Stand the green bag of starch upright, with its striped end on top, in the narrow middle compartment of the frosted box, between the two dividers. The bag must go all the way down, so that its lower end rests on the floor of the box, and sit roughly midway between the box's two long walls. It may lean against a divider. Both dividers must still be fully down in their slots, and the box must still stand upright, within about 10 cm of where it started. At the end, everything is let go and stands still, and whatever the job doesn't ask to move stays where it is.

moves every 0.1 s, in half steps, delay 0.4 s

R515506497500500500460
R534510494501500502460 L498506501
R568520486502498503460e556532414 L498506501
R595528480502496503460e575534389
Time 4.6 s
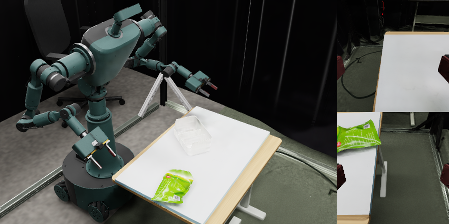C535 R436785564567561458444504417086e328773622 L569789722578532446443499418086e452778800

R612532473499496506460
R624536472501496504476
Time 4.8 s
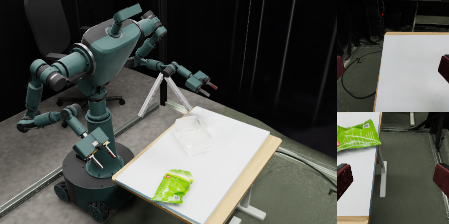C535 R438786563566562457444503417063e330775619 L569789722578532446443499418086e452778800

R626534473502496503494e615514427
R624536472503496505500e611502428
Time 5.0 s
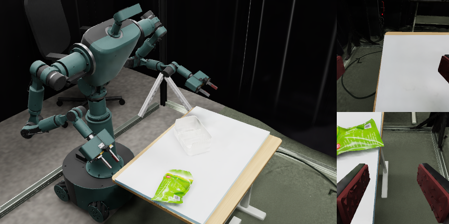C535 R446789562566563459444504417033e337778612 L569789722578532446443499418086e452778800

R624534470502496506500
R624536472502498506500
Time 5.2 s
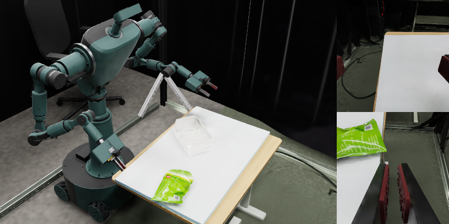C535 R458793559564565460446502416003e348782603 L569789722578532446443499418086e452778800

R626536473502498503500
R622534473502496503500e605474466
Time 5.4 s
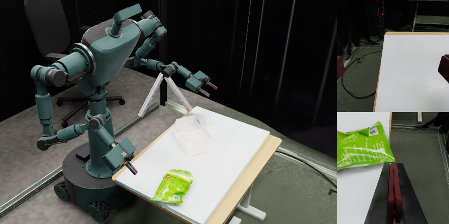C535 R471798556564567462447502415000e361783596 L569789722578532446443499418086e452778800

R622534473503496505500e609464468
R624534472502498506500
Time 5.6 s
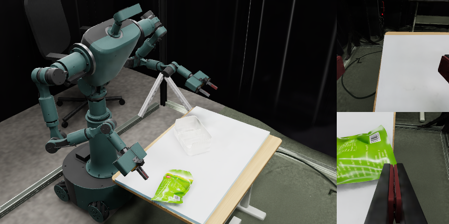C535 R483802553562569463448501415000e372783591 L569789722578532446443499418086e452778800

R613534477501498504500
R605538477502496503500
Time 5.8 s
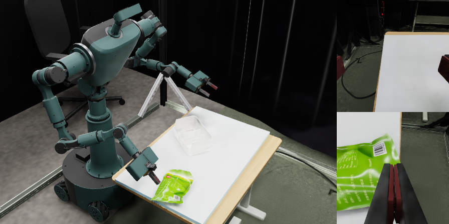C535 R497806550562570464449501414000e384781588 L569789722578532446443499418086e452778800

R573546483
R544552487
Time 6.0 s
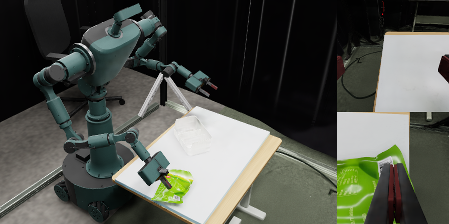C535 R509811547560572465450500413000e396777585 L569789722578532446443499418086e452778800

R509552489
R485544488
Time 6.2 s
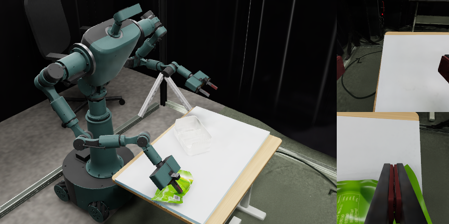C535 R523817544559574467451500413000e408771585 L569789722578532446443499418086e452778800

R461528485
R445514479
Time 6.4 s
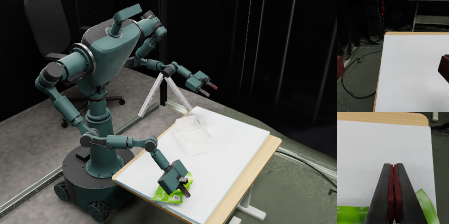C535 R528820543559574467452500412000e413769585 L569789722578532446443499418086e452778800

R437506482
R433504487
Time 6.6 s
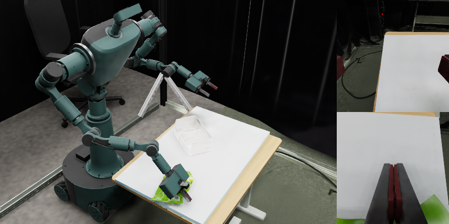C535 R528825543560573468452500412000e414769586 L569789722578532446443499418086e452778800

R433502497
R430500504
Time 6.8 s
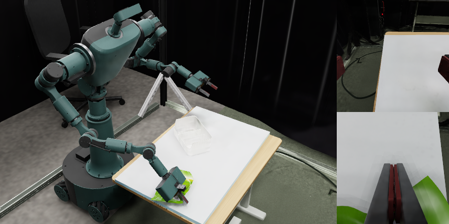C535 R523828542560573468452500412000e409771585 L569789722578532446443499418086e452778800

R434502513
R436502519
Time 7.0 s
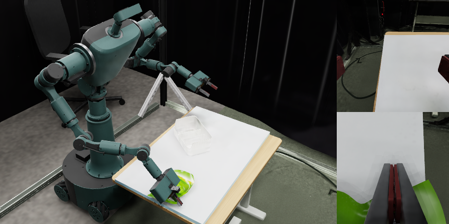C535 R517828540560573468452500412000e403774584 L569789722578532446443499418086e452778800

R440502529e437512499
R440500533e438508501
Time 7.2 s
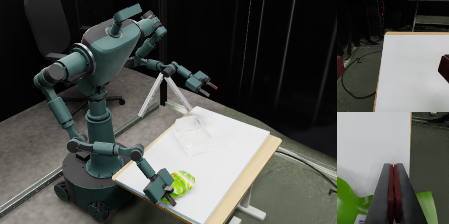C535 R509828540560573468452501412000e395777584 L569789722578532446443499418086e452778800

R447502543
R453502548
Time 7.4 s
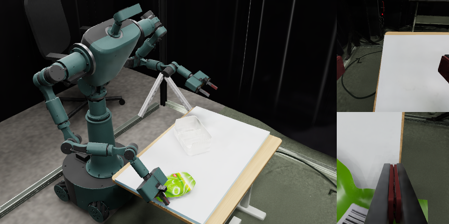C535 R502828542560573468452500412000e388779584 L569789722578532446443499418086e452778800

R459502554
R464502558
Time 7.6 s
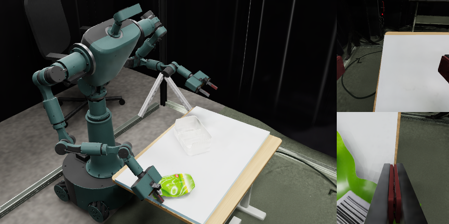C535 R496828545560573468452500412000e381780585 L569789722578532446443499418086e452778800

R475500563
R483500567
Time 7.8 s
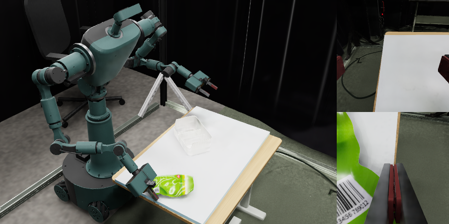C535 R489828551560573467452500412000e374782588 L569789722578532446443499418086e452778800

R491500569
R498502569
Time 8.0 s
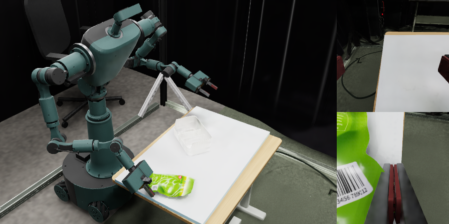C535 R485828555559573467452500412000e370782591 L569789722578532446443499418086e452778800

R507502568
R515500569
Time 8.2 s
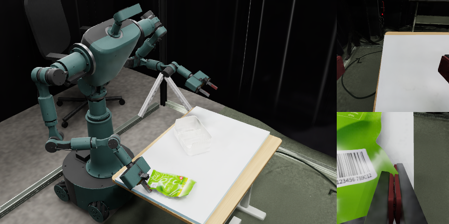C535 R483828562559573467452500412000e367783595 L569789722578532446443499418086e452778800

R524500564
R531500564
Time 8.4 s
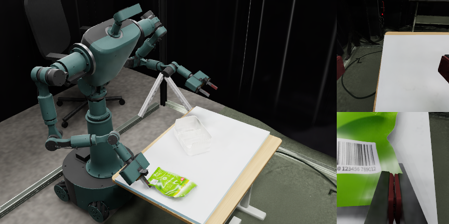C535 R482828569559574467452500413000e366784599 L569789722578532446443499418086e452778800

R539500561
R545500556
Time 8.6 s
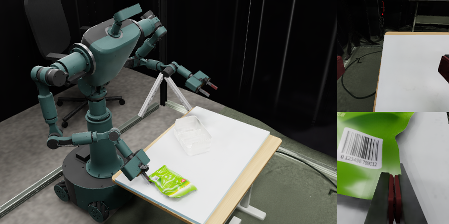C535 R483828576559573467452500413000e367785604 L569789722578532446443499418086e452778800

R550496549
R553494544
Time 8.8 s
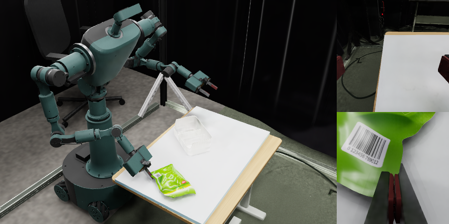C535 R485828583559573467452500413000e369785608 L569789722578532446443499418086e452778800

R542476530
R526460517
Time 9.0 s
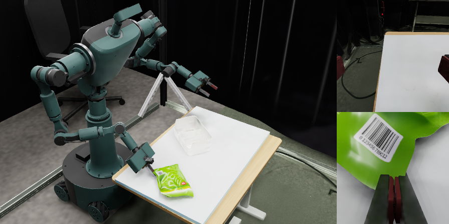C535 R489829590559574467451500413000e373786611 L569789722578532446443499418086e452778800

R505446497508502497540
R489438481514504496540
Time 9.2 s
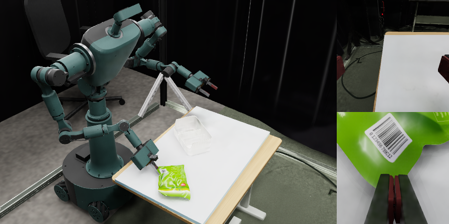C535 R494829595559574467451500413000e378785614 L569789722578532446443499418086e452778800

R482452462529510485540
R481470450543514478540
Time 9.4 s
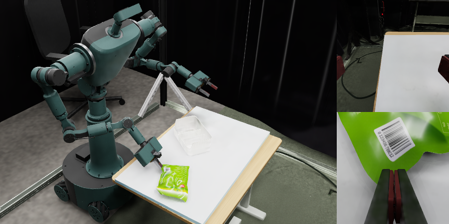C535 R497826597559574467451500413000e382785615 L569789722578532446443499418086e452778800

R479484440552516477539
R480490434559518473522
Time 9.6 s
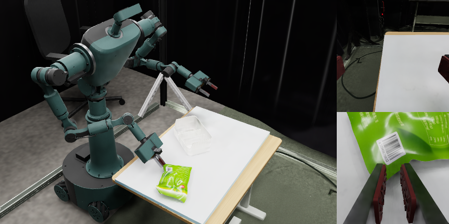C535 R497819597560574469451504413021e383785615 L569789722578532446443499418086e452778800

R479492430560520471505
R479492430560520471500
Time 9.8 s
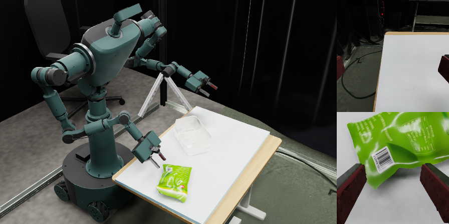C535 R495814592563574476448518416056e380785613 L569789722578532446443499418086e452778800

R479490430560520471500e464498471
R479490430559520473500e469496472
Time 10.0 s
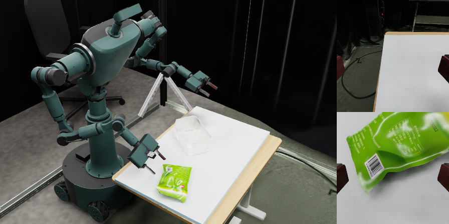C535 R493813586569571487446539426084e375786610 L569789722578532446443499418086e452778800

R483490435554520473500
R482492437551518475500
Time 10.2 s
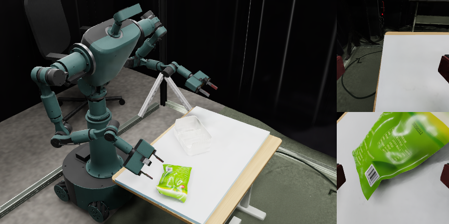C535 R490812579576565498446560441086e370786606 L569789722578532446443499418086e452778800

R490496463530510487500
R499498488509504496500
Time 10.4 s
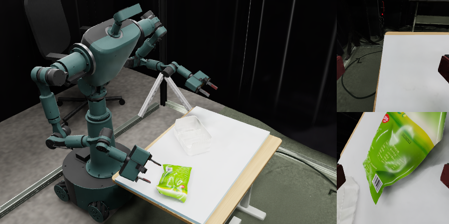C535 R488812572582557506450577460086e366786603 L569789722578532446443499418086e452778800

R504498499
R503498498
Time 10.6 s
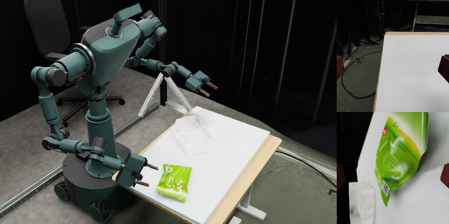C535 R485811564589545512457589484086e363785600 L569789722578532446443499418086e452778800

hold
hold
